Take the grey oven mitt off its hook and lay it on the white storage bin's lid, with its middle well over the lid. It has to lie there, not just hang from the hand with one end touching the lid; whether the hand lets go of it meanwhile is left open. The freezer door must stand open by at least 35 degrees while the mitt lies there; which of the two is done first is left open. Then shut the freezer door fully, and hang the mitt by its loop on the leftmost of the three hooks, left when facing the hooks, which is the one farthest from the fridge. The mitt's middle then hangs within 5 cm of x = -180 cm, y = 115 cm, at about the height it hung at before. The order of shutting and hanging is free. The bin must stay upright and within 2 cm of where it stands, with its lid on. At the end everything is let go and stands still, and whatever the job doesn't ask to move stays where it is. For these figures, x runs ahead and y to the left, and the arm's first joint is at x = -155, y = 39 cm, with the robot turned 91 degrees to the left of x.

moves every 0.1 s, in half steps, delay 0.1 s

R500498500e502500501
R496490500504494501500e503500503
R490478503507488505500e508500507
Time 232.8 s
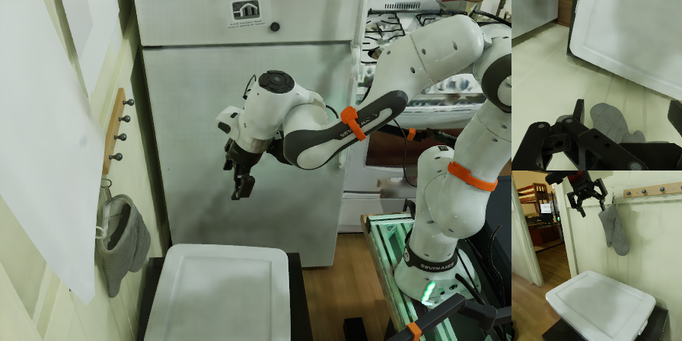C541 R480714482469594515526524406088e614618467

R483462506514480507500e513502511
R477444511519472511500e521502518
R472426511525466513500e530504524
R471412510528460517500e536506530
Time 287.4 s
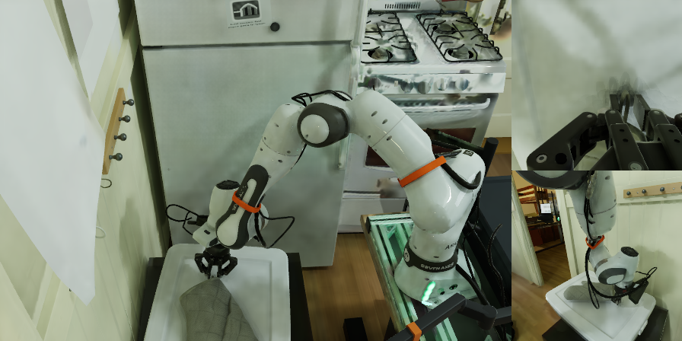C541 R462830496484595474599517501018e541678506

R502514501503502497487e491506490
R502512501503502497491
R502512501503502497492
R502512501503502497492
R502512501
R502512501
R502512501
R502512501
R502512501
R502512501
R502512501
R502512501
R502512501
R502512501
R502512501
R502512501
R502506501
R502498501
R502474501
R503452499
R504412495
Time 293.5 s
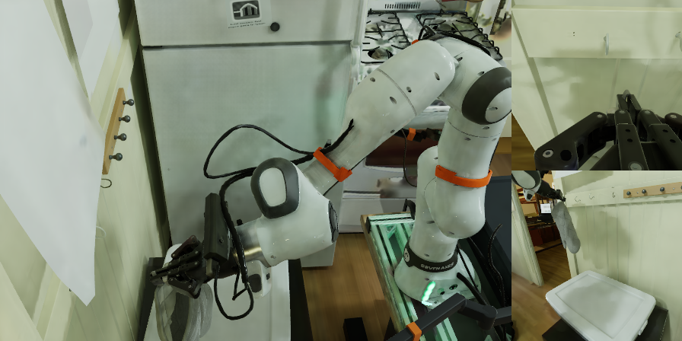C541 R448693395409540494493499600008e591621457

R428482482498500512492
R432478483498502512492
R443478487498502512492
R450478490498502510492
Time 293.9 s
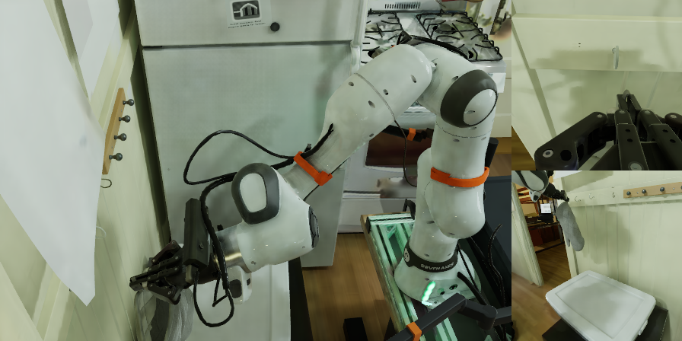C541 R440693392408539493492499600008e582623457

R458478493498502510492
R461476496499502508492
R465476498499502508492
R467478498501502509492
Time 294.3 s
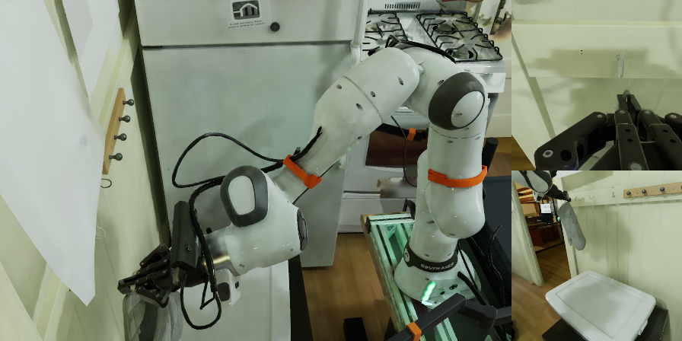C541 R435693390408538492491501600008e577625457

R472478500501502509492
R471478502504502508492
R471478502504502508492
R475478504504502508492
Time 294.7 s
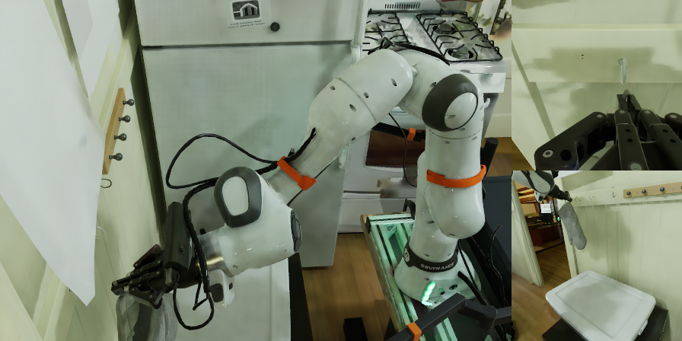C541 R432693390408538491491501600008e575626457

R479478505502502507492
R483478506502502507492
R487478506504502508492
R489478507504502508492
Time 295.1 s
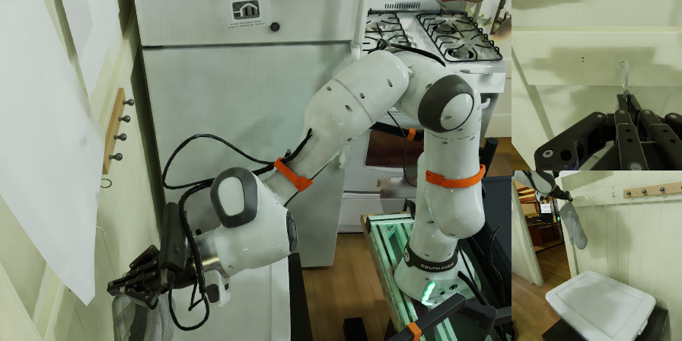C541 R431693389408538491491501600008e573626457

R489478507504502508492
R491480507502502507492
R494486504
R499492504
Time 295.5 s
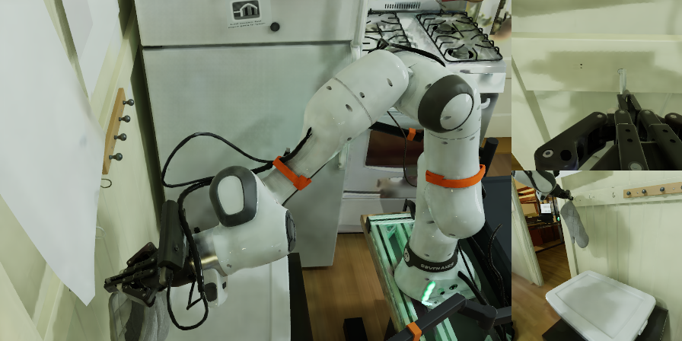C541 R430691390407535492491500600008e573626457

hold
hold
hold
hold
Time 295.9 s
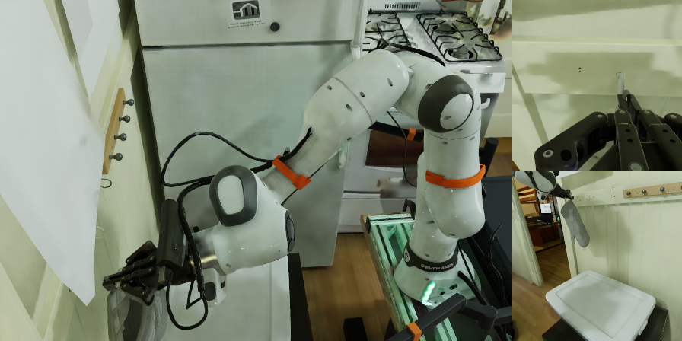C541 R429690390406535492492499600008e573626457

hold
hold
hold
hold
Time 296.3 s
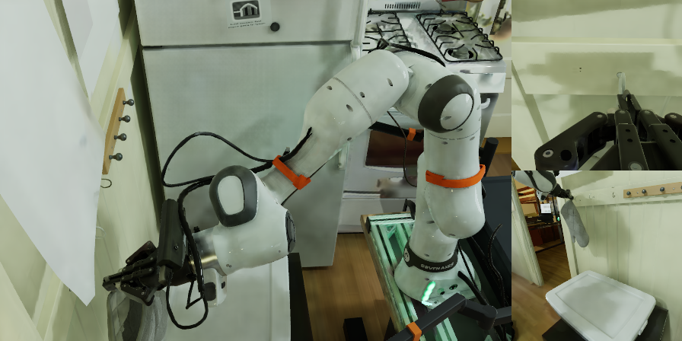C541 R429690390406534492492500600008e573626457

hold
R499500502
R496500500
R489500500
R483500500
R481500499
R475502497
R472504496
R470506495
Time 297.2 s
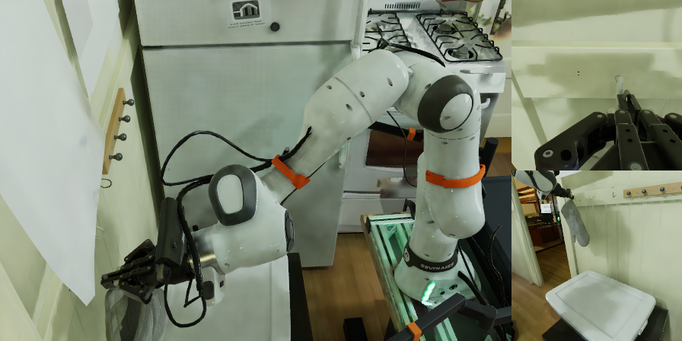C541 R428689391406534493492500600008e573627457

R468508495
R466508494
R469508493
R469508493
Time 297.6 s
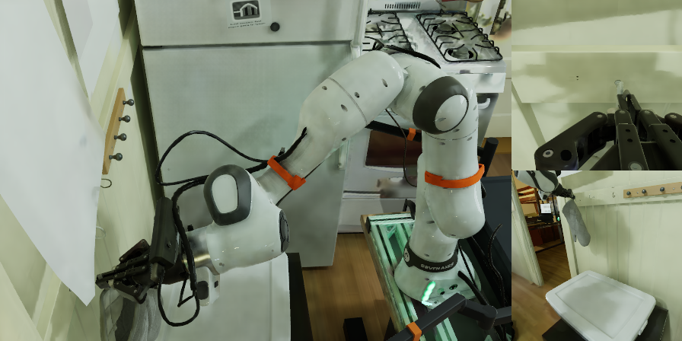C541 R426689391406534493493501600008e571628457

R466508494
R468508495
R468508495
R468508495
